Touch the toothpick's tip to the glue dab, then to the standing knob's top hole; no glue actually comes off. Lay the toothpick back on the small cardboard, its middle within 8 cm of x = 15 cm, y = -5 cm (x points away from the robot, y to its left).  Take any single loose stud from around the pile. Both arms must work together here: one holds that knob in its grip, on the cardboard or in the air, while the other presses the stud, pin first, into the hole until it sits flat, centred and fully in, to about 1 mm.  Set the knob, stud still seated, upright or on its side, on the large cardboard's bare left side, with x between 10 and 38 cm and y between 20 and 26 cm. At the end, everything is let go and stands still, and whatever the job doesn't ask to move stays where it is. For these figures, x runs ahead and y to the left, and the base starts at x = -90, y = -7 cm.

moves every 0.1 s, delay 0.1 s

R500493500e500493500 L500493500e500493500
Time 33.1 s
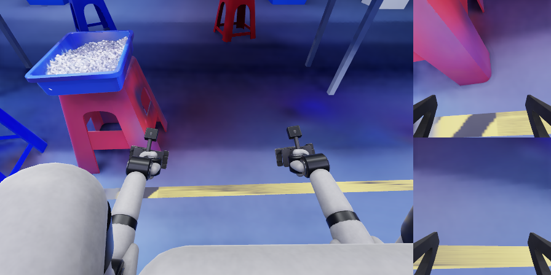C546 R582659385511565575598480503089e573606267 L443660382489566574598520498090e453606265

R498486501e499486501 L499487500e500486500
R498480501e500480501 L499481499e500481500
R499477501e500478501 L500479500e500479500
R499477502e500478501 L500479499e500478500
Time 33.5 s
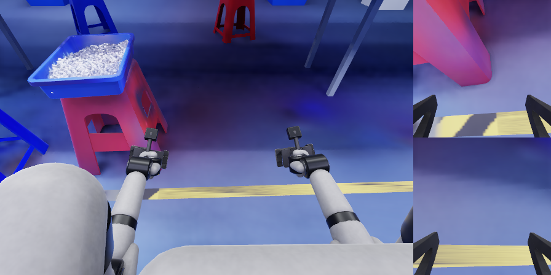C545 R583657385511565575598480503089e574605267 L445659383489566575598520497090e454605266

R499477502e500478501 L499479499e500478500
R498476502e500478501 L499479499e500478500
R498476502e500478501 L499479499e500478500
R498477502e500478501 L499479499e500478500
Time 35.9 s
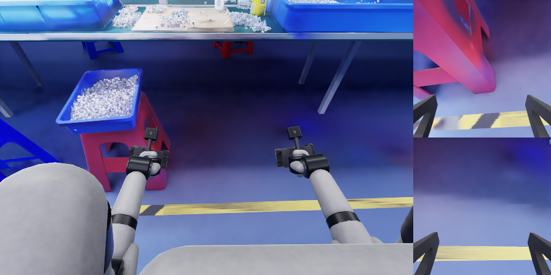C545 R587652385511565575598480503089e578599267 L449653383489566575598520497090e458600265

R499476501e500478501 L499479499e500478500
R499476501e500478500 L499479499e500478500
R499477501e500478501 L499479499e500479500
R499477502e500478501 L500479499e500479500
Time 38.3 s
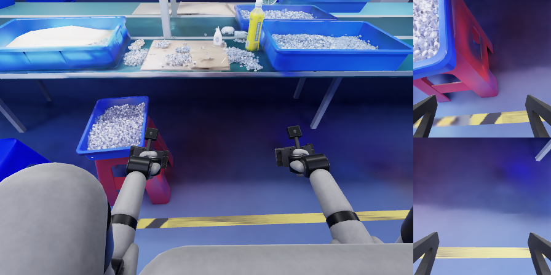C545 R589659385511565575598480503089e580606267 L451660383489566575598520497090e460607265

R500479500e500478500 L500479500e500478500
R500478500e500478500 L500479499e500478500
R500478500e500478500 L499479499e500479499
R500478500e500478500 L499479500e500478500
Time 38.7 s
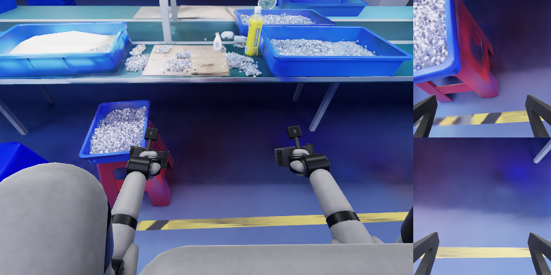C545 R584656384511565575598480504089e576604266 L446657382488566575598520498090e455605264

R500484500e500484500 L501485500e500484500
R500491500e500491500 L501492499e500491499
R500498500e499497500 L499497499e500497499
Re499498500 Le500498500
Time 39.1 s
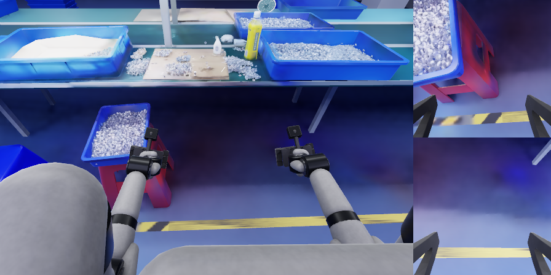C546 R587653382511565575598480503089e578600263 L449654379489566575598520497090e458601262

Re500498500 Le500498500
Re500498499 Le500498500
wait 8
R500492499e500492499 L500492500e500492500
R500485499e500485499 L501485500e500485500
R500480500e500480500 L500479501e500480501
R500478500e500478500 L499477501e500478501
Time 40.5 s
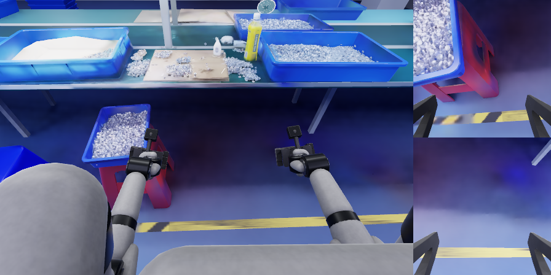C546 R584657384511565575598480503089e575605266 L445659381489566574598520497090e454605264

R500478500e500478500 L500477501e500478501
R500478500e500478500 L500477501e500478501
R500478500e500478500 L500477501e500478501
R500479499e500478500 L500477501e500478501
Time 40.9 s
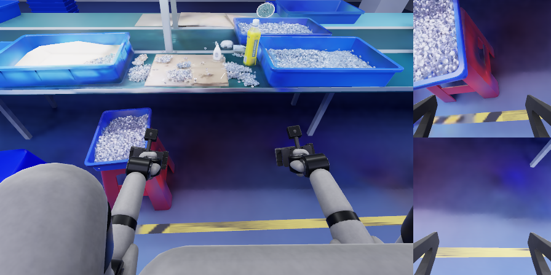C545 R584654386511565575598480503089e575602268 L445657383489566574598520497090e454603266

R500479499e500478500 L500477501e500478501
R500478500e500478500 L500478501e500478500
R500478500e500478500 L500478501e500478500
R500478500e500478500 L499477501e500478500
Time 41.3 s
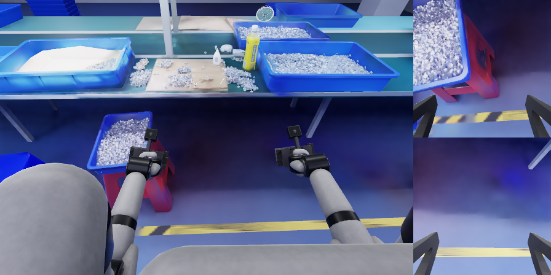C545 R588650386511565575598480503089e578598268 L449652384489566574598520497090e458599266

R500478500e500478500 L499477501e500478500
R500478500e500478500 L500477501e500478501
R500478500e500478500 L501477501e500478500
R500478500e500478500 L500477501e500478500
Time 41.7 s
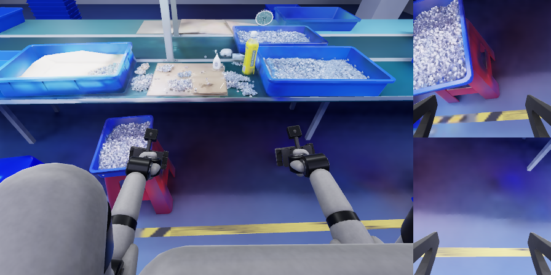C545 R587658385512565575598480502089e577606267 L449660383489566574598520497090e457607266

R500478500e500478500 L500477501e500478500
R500478499e500478500 L500477501e500478500
R500478499e500478500 L499477501e500478500
R500478500e500478500 L499477501e500478500
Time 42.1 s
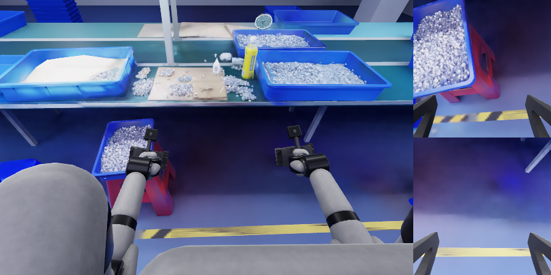C545 R585655385511565575598480503089e577603267 L447657382488566574598520498090e456604265

R500478500e500478500 L500477501e500478500
R500479500e500478500 L501477501e500478500
R500479500e500478500 L501477501e500478500
R500479499e500478500 L500477501e500478500
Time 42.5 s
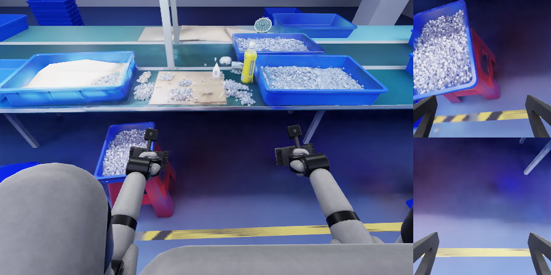C545 R580654386510565575598480504089e573602268 L442656382488566574598520498090e452603265

R500479499e500478500 L500477501e500477500
R501479499e500478500 L500477501e500477500
R501479500e500478500 L500477501e500478500
R500486500e500485500 L500485501e500485500
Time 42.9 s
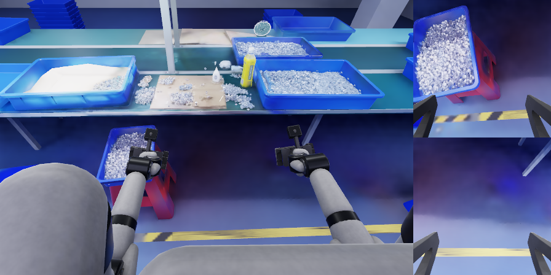C545 R584654384511565575598480502089e574603265 L445657381489566574598520497090e453604264

R500493500e500492500 L500492500e500492500
Re500497500 L500497500e500497500
Re500499500 Le500498500
Re500499500 Le500499500
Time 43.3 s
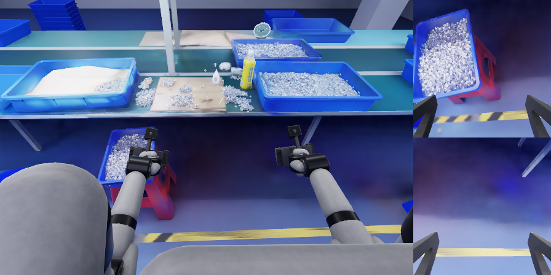C546 R585657384511565575598480504089e576605265 L446659381488566574598520498090e455606263

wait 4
R496497495501499501460 L500497496501502499460
R492495491502497502460 L501495491502503498460
R484494481504495503460 L502494481504506496460
R477494474504493505470 L503494473505508495470
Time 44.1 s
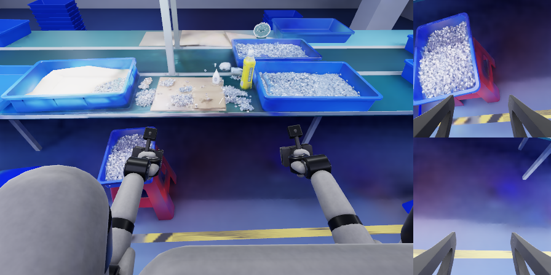C546 R583654381508562578598481505039e577606261 L447656378493563577598517495039e453607258

R478497476503493505485 L500496475504507496485
R479495478504493504500 L502496475503508496500
R476490476506492505500 L503490474505509495500
R472488474507491506500 L501488471506509495500
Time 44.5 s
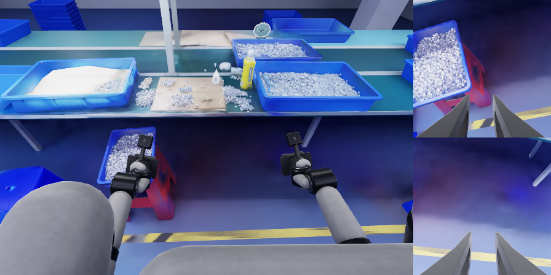C546 R574651372497557582598486514023e579609249 L448652369505557582598513485023e449608245

R482496480503494504500 L502497478503507496500
R483495480503494504500 L504497478503507496500
R477488478506493505500 L504490475506509495500
R473487473507492506500 L502488470507510495500
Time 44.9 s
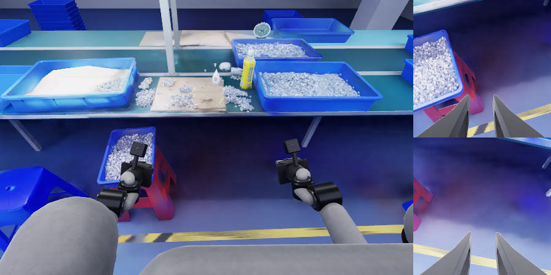C546 R565647364486551585597491522023e581609239 L449647360517549585597508476023e446607234

R483496479503494504500 L504498477502507496500
R484494481504494504500 L505496478503507496500
R480486480506493504500 L505488477506509495500
R475487474506492505500 L502489472506509495500
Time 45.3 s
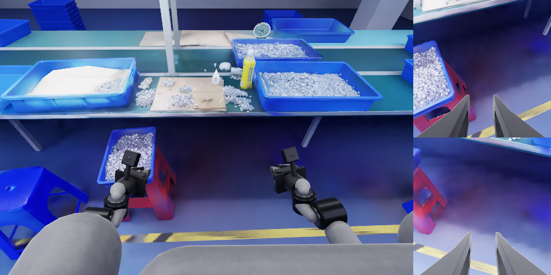C546 R558644355475545586595495530023e582608230 L450644351528541586594505467023e445605224

R482494480504494504500 L504497477502507496500
R486494484503495504500 L504495482502506497500
R486491486504495503500 L504492485504506497500
R487490487504496503500 L502493485504505498500
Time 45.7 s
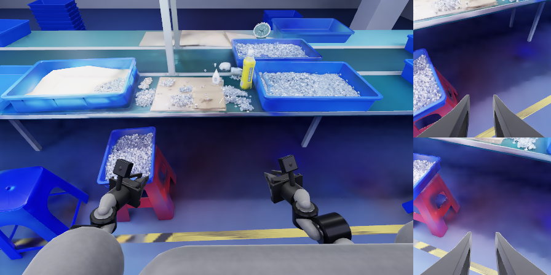C546 R552642348467539586593498537023e583606223 L451641343537536586591502459023e445603216

R489495488502497503500e510492492 L502497486502504498500
R490494490503497502500e513492496 L502496489502504498500
R493493493503497501500 L502495492502504498500
R495495496 L501497495
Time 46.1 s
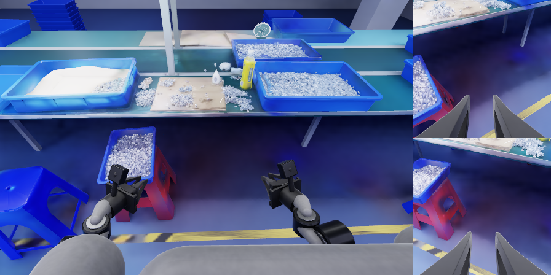C546 R549641344463536585591498541023e585604220 L451640339542532585589501455023e445602213

R495496496 L501498495
R494494496502499502500 L501497494501502499500
R493494494502498502500e513492500 L501496493502503499500
R493495493502498502500e516490502 L501497493502503499500
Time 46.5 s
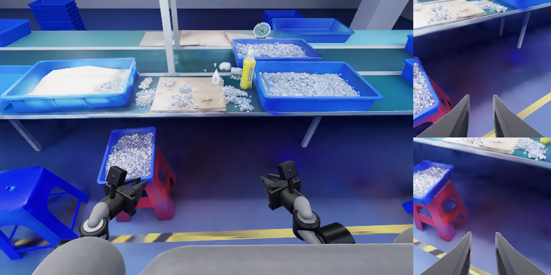C546 R547640342461535585591500542023e587603219 L452639338544530585589500454023e446601211

R496496496 L501498495
R498495500 L500500497
R498496501
R498496501
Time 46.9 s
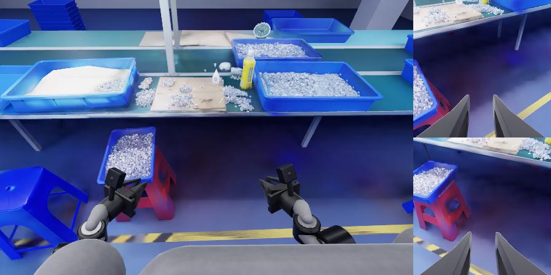C546 R546640341459534585590500543023e590602219 L452639337545529584588500453023e446601211

R500497501 L500498499
R500497500
R500498500
hold
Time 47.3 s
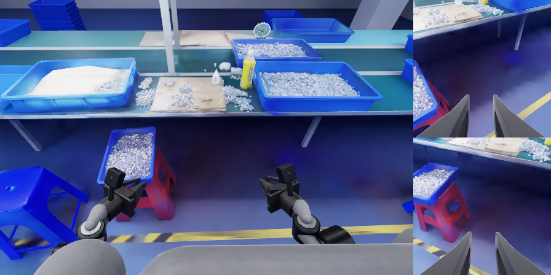C546 R546640341459533585590500543023e590602219 L452639337546529584588500452023e446601211

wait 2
B505500500
B510500500
B515500500
B518500500
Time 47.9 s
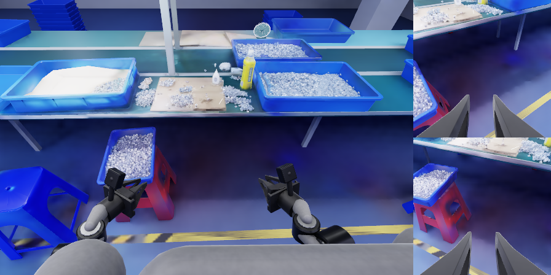C546 R546640342459533585590500543023e590602220 L452639337546529584588500452023e446601212

B519501500
B519501500
B519501500
B519501500
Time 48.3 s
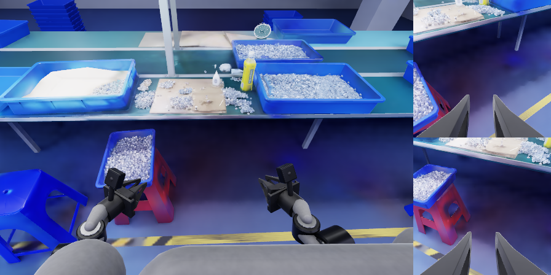C545 R545639345460533585590500543023e589601223 L452638340546529584588500452023e445601215

B519501500
B519501500
B519501500
B520501500
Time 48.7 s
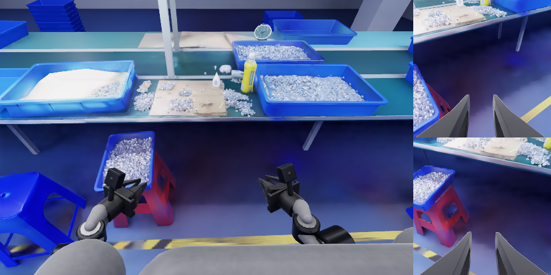C546 R546639342460533585591500542023e589601220 L452638338546529584587500451023e445600212

B520501500
B520501500
B519501500
B519501500
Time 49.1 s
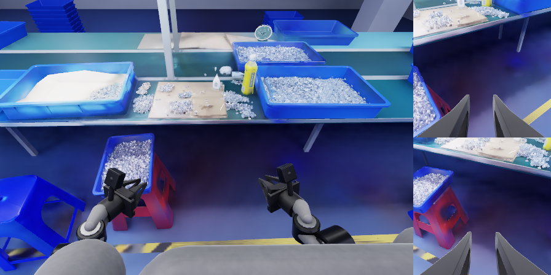C545 R546639347460533585590500543023e591601225 L453638342546529584588500452023e446600216

B519501500
B519501500
B519501500
B519501500
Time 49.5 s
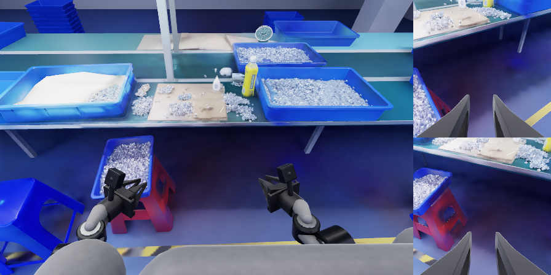C545 R549638344459533585590500543023e593600222 L456637339546529584588500452023e449599214

B519502500
B519502500
B519502500
B519501500
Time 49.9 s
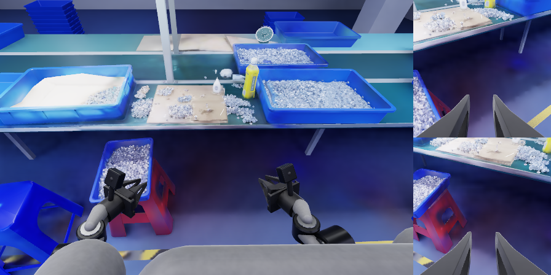C545 R544639343460533586591500542023e587601221 L451638340547529583587500451023e443601214

B519501500
B519501500
B519501500
B520501500
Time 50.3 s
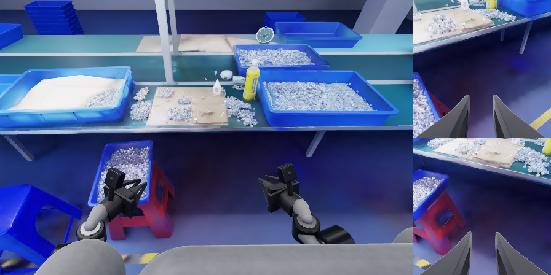C545 R545639344460533585590500543023e589601222 L452638339546529584588500452023e445600213

B520501500
B520501500
B519501500
B519501500
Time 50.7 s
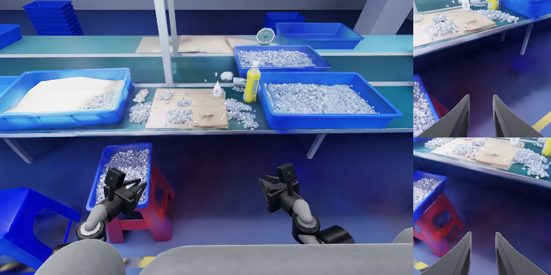C545 R548639346459533585590500543023e592601224 L454638341546529584588500452023e448600215

B519501500
B519501500
B519501500
B519502500
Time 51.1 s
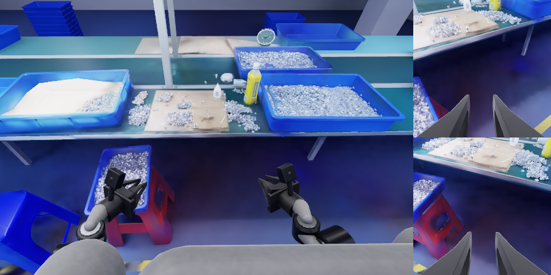C545 R549639340460533585591500542023e592601218 L456638336546529584587500451023e448600210

B519502500
B519502500
B519501500
B519501500
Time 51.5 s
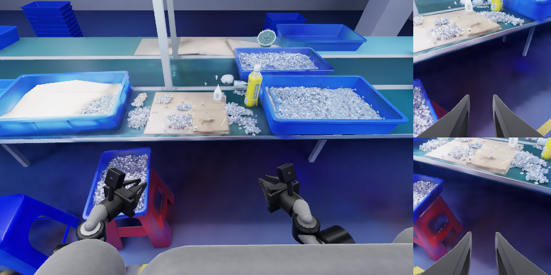C545 R545639344460533586591500542023e588601222 L451639341547529584587500451023e444601215

B519501500
B519501500
B519501500
B519501500
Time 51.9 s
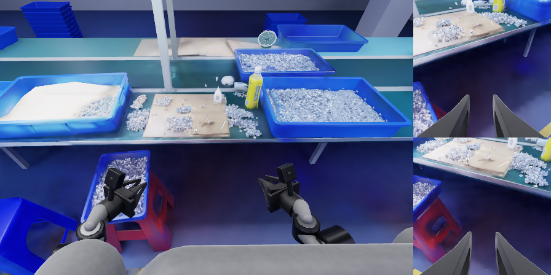C545 R545637346459533585590500544023e590599224 L452636341545529584588500453023e446598215

B520501500
B520501500
B520501500
B519501500
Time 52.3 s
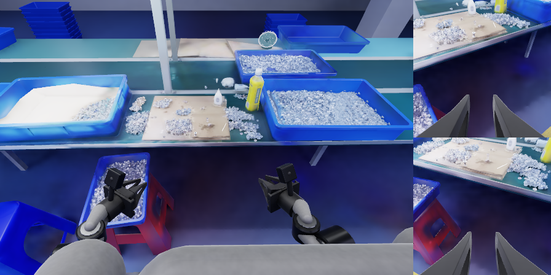C545 R546638343460533585591500542023e589600221 L453638339547529584587500451023e445600213

B519501500
B519502500
B519502500
B519502500
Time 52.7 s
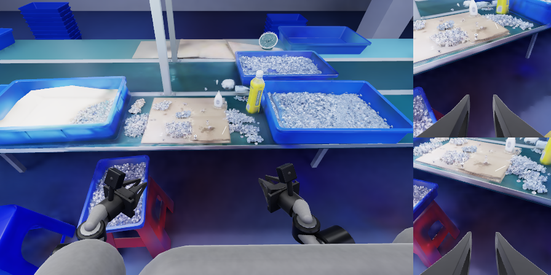C545 R547638343460533586591500542023e590600221 L453637339547529584587500451023e446599214

B519501500
B519501500
B519501500
B519501500
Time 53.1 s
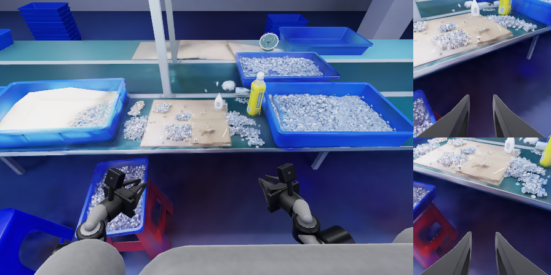C545 R546634342460533585590500543023e590596220 L452634338546529584588500452023e446596212

B519501500
B519501500
B520501500
B520501500
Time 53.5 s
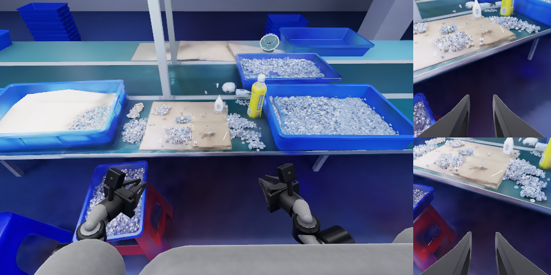C544 R549638344459533585590500543023e594600223 L456638339545529584588500452023e450600214

B520501500
B519501500
B519501500
B519501500
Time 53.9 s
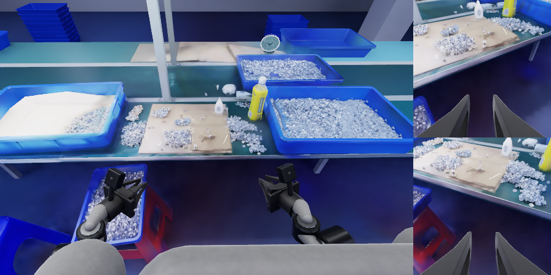C545 R548638350460533585590500543023e592599228 L454637346546529584588500452023e448599220

B519502500
B519502500
B519502500
B519501500
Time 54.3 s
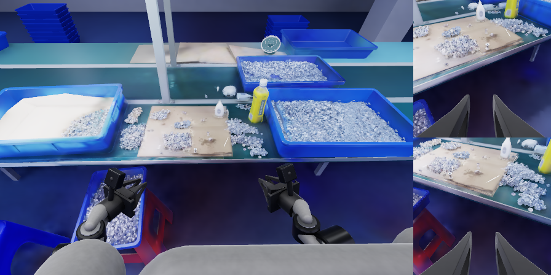C545 R544637347460533585590500543023e588599225 L451636343546529584588500452023e444598217

B519501500
B519501500
B519501500
B519501500
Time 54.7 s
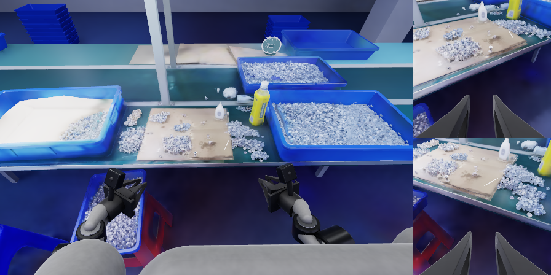C545 R539641347459533585590500543023e584603225 L446640342546529584588500452023e439602217

B519501500
B519501500
B519501500
B519501500
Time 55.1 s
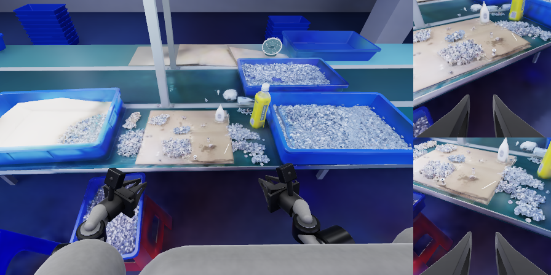C545 R544640343459533585590500543023e588602221 L450640338546529584588500452023e444602212

B520501500
B520501500
B520502500
B519502500
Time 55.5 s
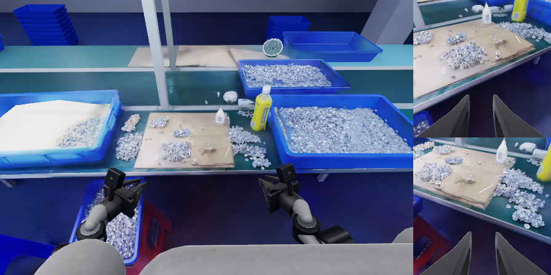C545 R539638341460533586591500542023e582600219 L446637338547529584587500451023e438600212

B519502500
B519501500
B519501500
B519501500
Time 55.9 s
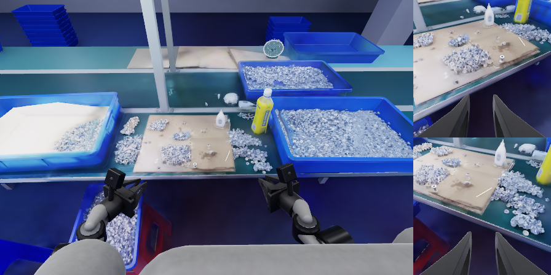C545 R546638345460533585590500543023e590600223 L452638340546529584588500452023e446600214

B519501500
B519501500
B519501500
B519501500
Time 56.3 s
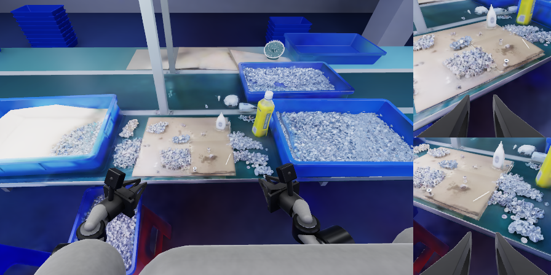C545 R545641343460533585590500543023e589603221 L452640339546529584588500452023e445603213

B519501500
B519501500
B519501500
B519501500
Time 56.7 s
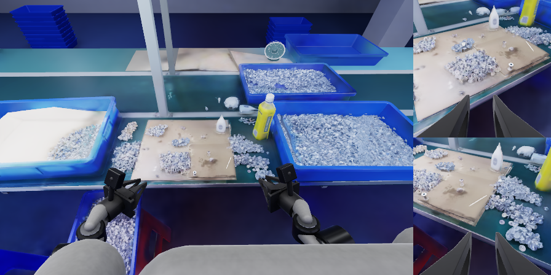C545 R544634345461533586591500541023e586596223 L450634343547529583587500450023e441596217

B519501500
B520502500
B520502500
B520502500
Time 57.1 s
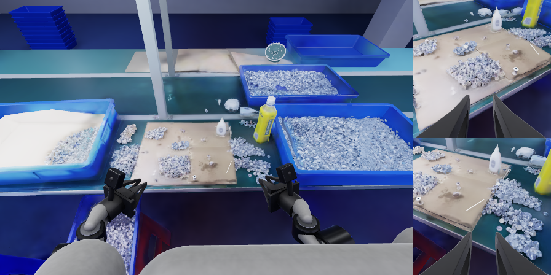C545 R547639344460533585591500542023e590601222 L453638340546529584587500451023e446601214

B519501500
B519501500
B519501500
B519501500
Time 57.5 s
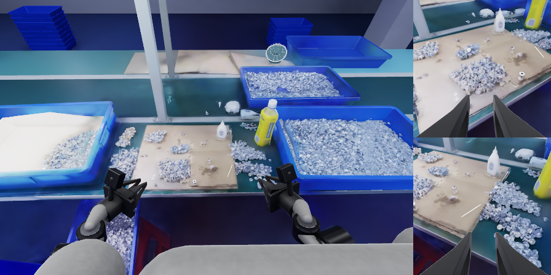C545 R546640343459533585590500543023e591602222 L453639338546529584588500452023e447601213

B519501500
B514501500
B509501500
B505501500
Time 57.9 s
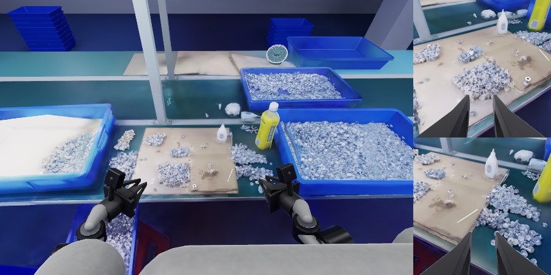C546 R543643336460533585591500542023e586605214 L449642332546529584587500451023e442604206

hold
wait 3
R499499501500498499500
R499499502499496498500
R497501503498492495500
